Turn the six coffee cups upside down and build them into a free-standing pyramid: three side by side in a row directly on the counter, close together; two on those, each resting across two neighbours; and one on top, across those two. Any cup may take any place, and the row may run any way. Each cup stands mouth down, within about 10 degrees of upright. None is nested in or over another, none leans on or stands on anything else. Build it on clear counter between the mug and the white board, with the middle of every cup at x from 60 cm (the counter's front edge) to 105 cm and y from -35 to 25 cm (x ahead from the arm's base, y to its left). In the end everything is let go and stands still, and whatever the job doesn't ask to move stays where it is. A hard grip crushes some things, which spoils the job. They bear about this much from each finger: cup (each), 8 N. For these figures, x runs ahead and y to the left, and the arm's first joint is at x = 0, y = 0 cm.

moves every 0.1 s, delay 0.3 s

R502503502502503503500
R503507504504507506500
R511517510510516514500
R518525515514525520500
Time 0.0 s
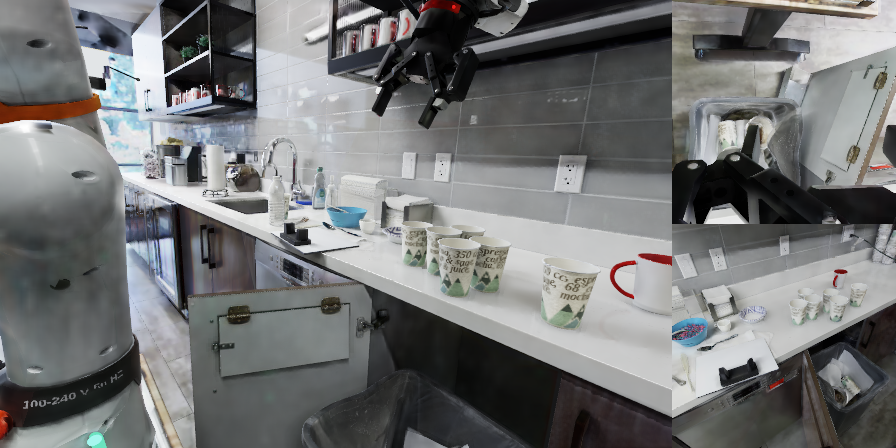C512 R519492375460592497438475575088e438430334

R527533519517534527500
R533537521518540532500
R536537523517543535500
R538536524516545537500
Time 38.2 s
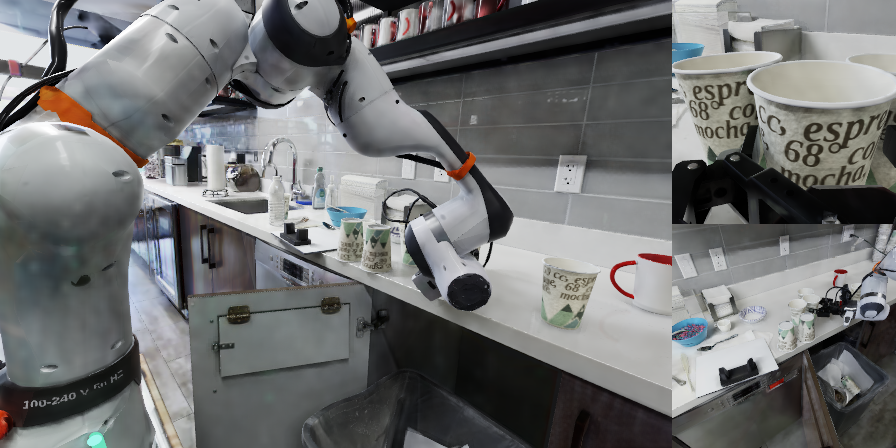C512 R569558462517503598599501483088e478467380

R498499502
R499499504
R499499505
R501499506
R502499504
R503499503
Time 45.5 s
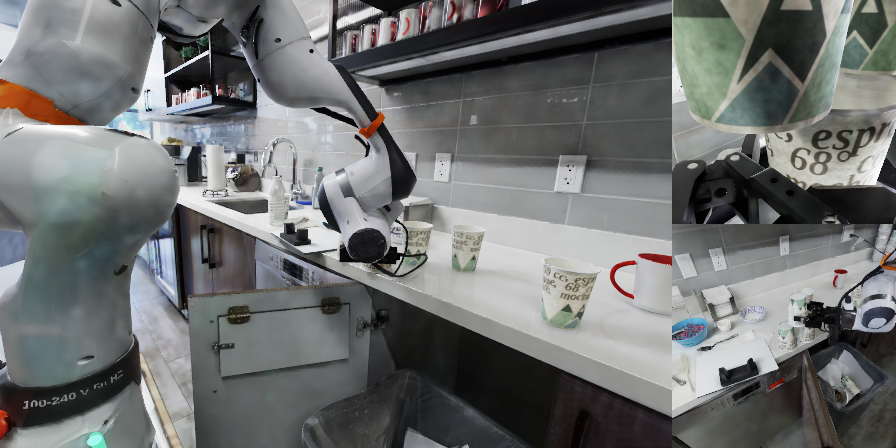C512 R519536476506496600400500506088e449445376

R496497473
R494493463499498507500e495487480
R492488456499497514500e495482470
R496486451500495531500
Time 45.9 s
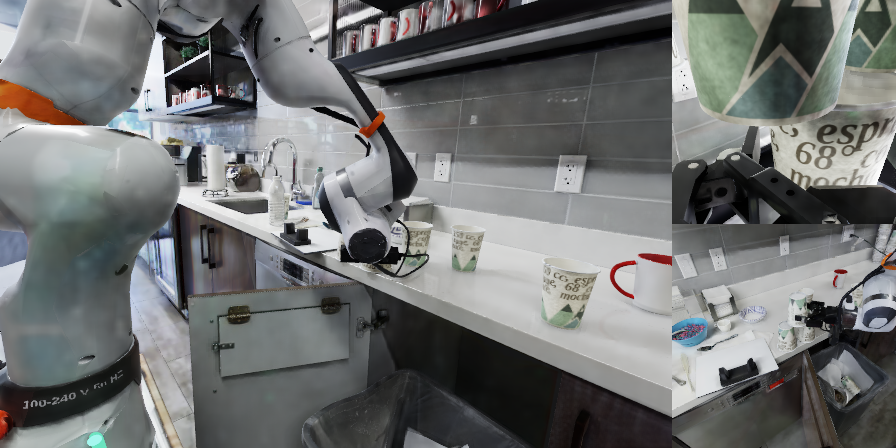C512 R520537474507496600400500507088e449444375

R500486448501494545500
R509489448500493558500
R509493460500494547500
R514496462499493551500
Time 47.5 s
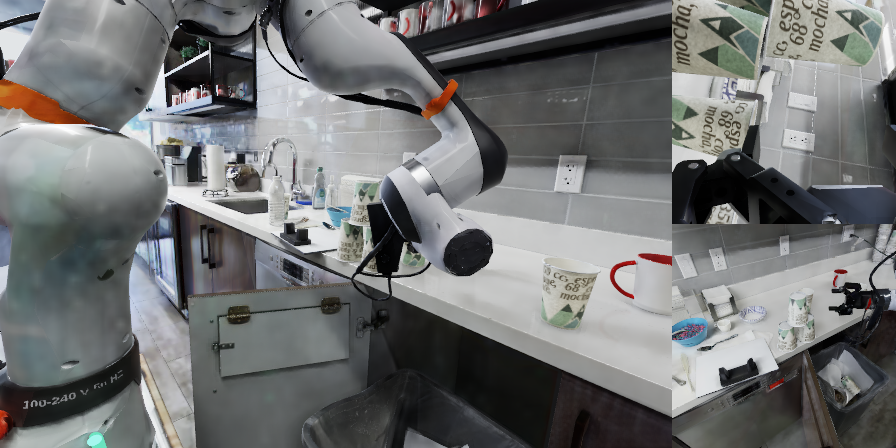C512 R539534443492502600486401500088e461446370

R522514502491493536500
R527516503487493547500
R529519505485493554500
R524517505486494547500
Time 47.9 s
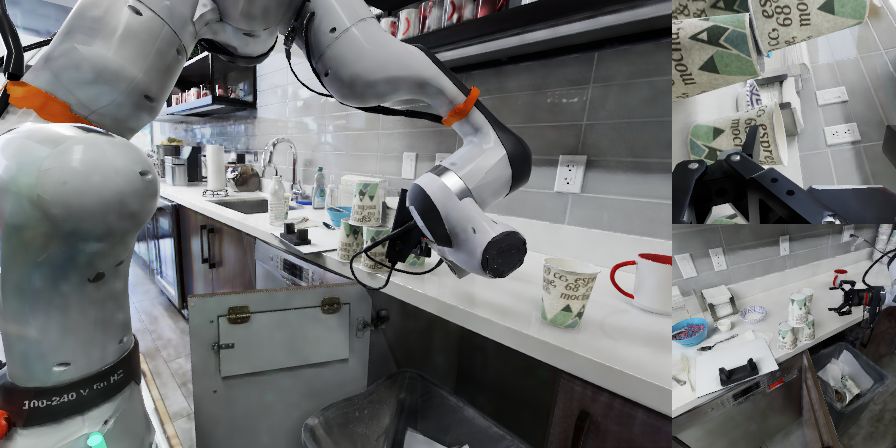C512 R547537444486504599529405508088e469452373

R524519506484495553500
R522520507482497558500
R517516506485497548500
R512514507485499547500
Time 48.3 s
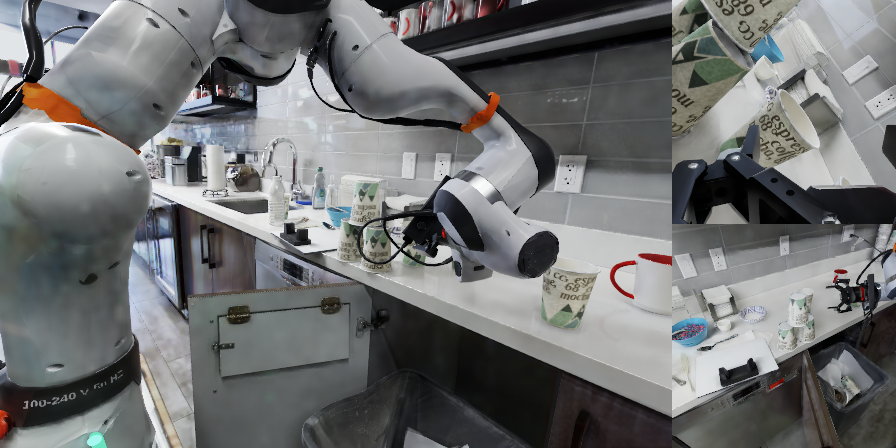C512 R553539445481506598563424517088e474458375

R508512508484501548500e512510496
R503509509486501542500e508505495
R502507510488501533500
R502505507491501520500
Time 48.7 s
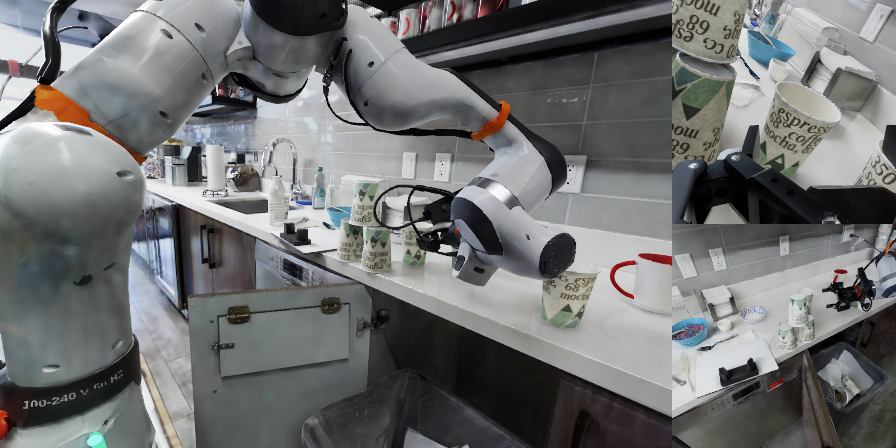C512 R558543448478509597591465524088e479463376

R502505505493500512500
R502505502495500507500
R502505500495499505500
R503505499495499504500
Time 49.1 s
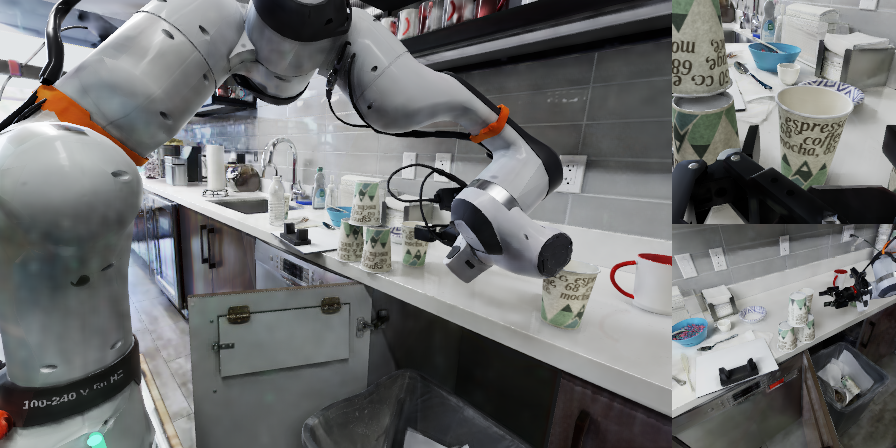C512 R558544451476509597597494524088e480464376

R503505499495500504500
R503505499495499503500
R503505499495499503500
R503503499496499503500
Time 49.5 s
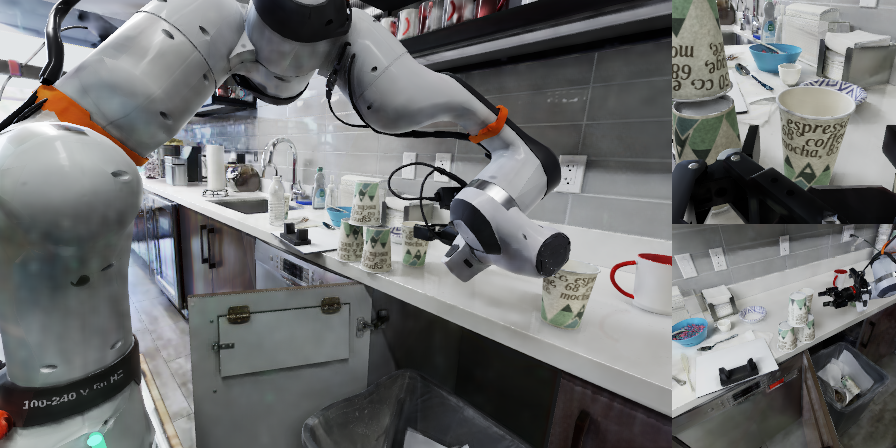C512 R557544451476509597597497524088e480464376

R502502499498500502500
hold
hold
hold
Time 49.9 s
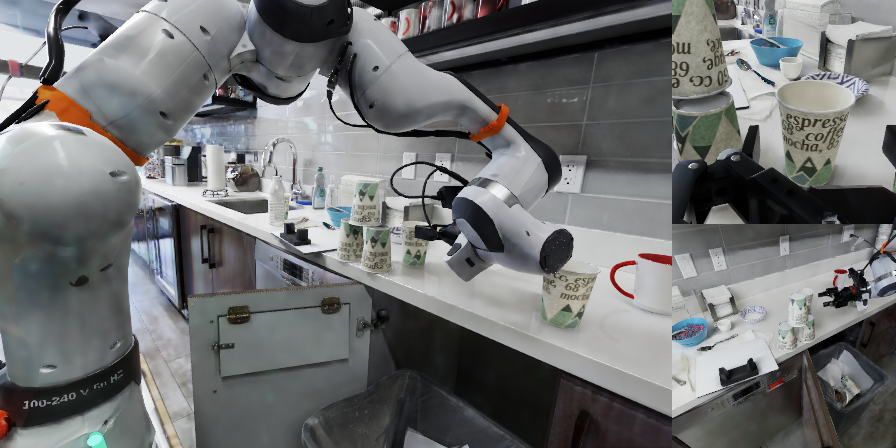C512 R558545451475512596597500525088e480464375

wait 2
R502503505500502499500
R504507510501503499500
R503514521501504499500
R502519530502505499500
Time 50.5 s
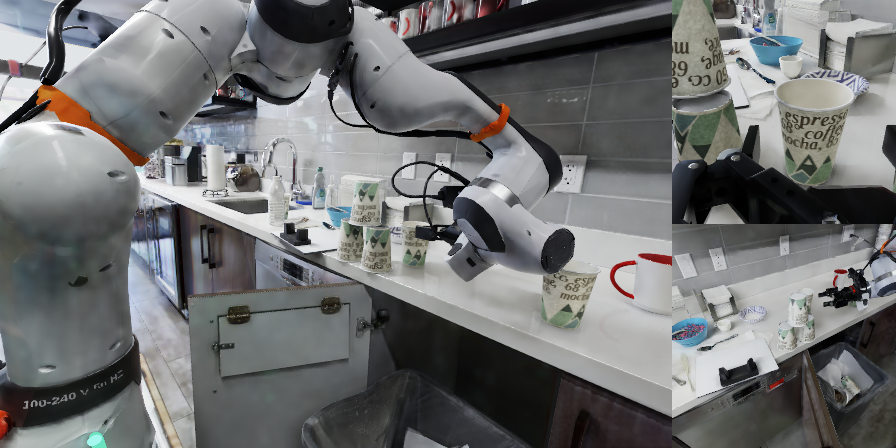C512 R558545451475512596597501525088e480464375

R500524538502505499500
R498527543501505498500
R496526545501504498500
R495523545501503497500
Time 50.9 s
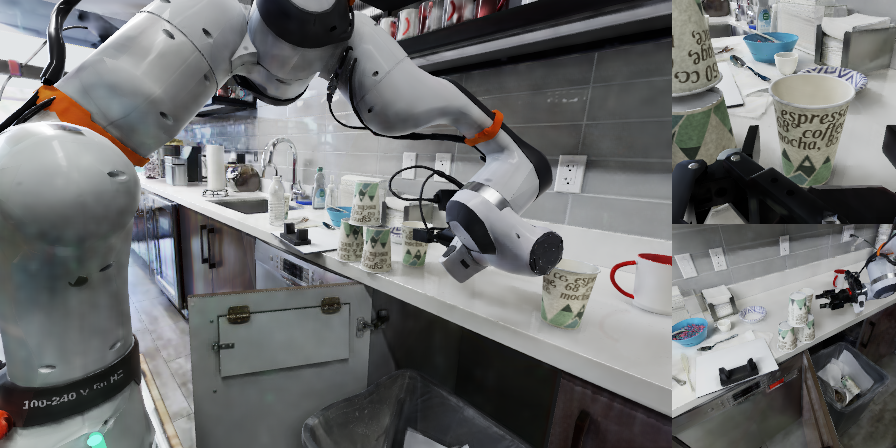C512 R558548456478512597597502522088e480465376

R496518541501503497500
R497515537501503497500
R499510530502503497500
R499507524502502498500
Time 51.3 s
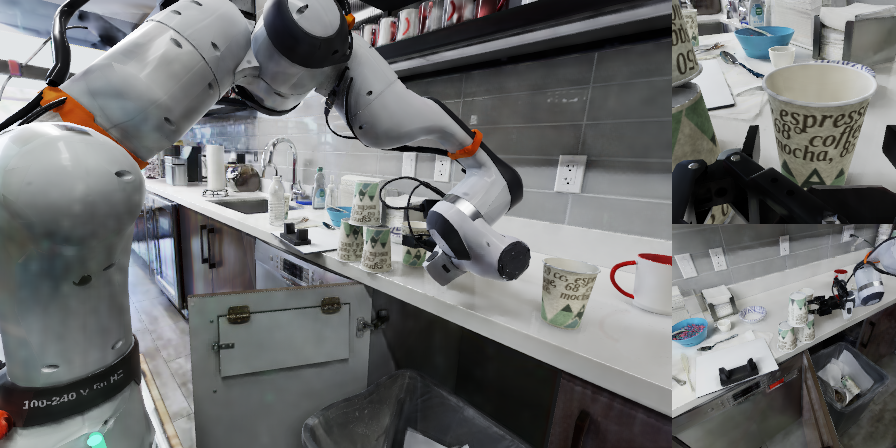C512 R555555468480513597598503520088e479469381

R501504516502502498500
R502503511
R503503507501502498500
R504503505
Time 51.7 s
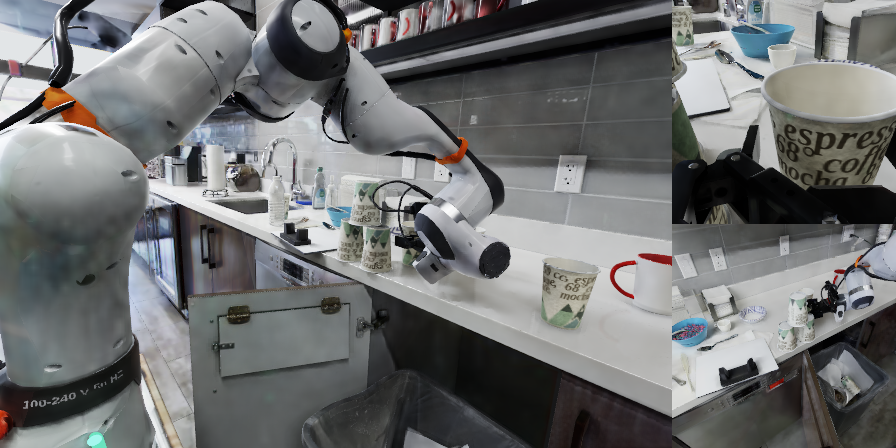C512 R552558477480513597598502520088e478471384

R504503505
R503503505
R503503504
R502503504
R502503502
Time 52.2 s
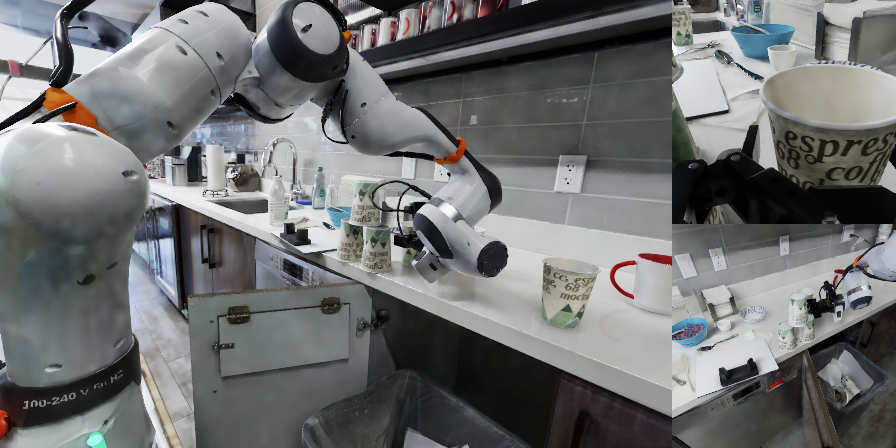C512 R553557478481513597598502519088e478472385

R502502500
hold
hold
hold
